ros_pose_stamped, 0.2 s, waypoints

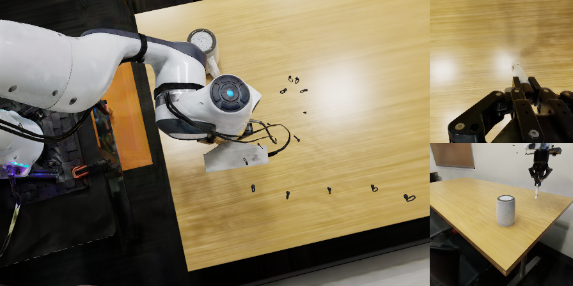R 531 -172 133, -2 -2 -100, -99 14 1, 17. Camera 442 -394 1193, 6 21 -98, 96 -28 0
pose: {position: {x: 0.5313, y: -0.1717, z: 0.1331}, orientation: {x: 0.655, y: -0.755, z: 0.003, w: 0.013}}
gripper: {position: 0.0170}

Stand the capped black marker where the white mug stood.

pose: {position: {x: 0.5029, y: -0.1549, z: 0.1229}, orientation: {x: 0.652, y: -0.759, z: 0.000, w: 0.000}}
gripper: {position: 0.0000}
